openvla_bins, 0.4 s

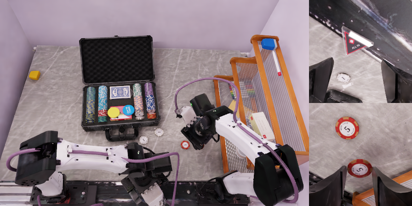R 178 160 955, -20 38 90, 68 -60 41, 39. L -45 287 864, 13 66 74, -80 51 -31, 77. Camera 953, 5 -52 -86

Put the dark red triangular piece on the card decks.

129 128 129 129 129 127 77 128 128 127 128 129 128 231
